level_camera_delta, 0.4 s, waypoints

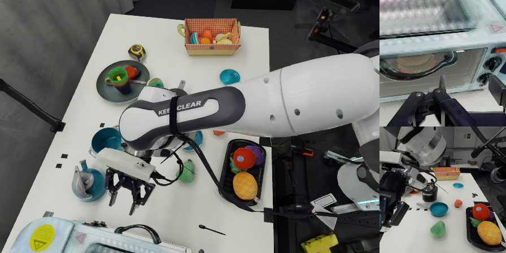R -188 634 57, -32 55 -77, -93 -2 37, 59. Camera 832, 0 90 44, 100 0 0

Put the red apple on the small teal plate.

R542492518506490496529
